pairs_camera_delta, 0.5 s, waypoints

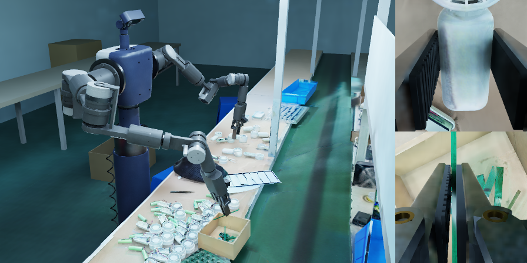R 103 290 1441, 31 79 53, 59 28 -76, 3. L 216 26 2249, -11 92 38, -55 26 -79, 29. Camera 872, 0 -94 -34

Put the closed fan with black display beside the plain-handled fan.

R: position x=-11 y=+56 z=-16 rotation rx=+0.0 ry=+1.0 rz=+0.4 grip=-1 | L: position x=-15 y=+50 z=+4 rotation rx=+0.9 ry=-12.1 rz=-5.6 grip=-10
